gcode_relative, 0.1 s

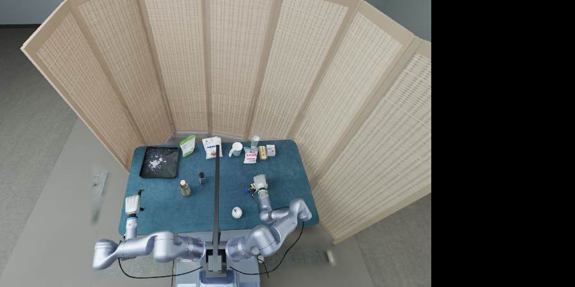R 410 -317 103, 10 -14 -98, 94 35 5, 85, tips -26 78 124, -44 153 130, -35 75 73, -49 70 65, -64 71 56. L 288 448 193, 50 -33 -80, 86 9 50, 96, tips 15 71 135, 28 158 140, 37 66 97, 46 70 74, 63 69 66. Camera -108 -5 1397, 56 0 -83, -1 -100 -1

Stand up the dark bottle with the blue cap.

T1 G91 G1 X1.9 Y2.0 Z-1.8 A-0.5 B0.5 C0.4 S82.6
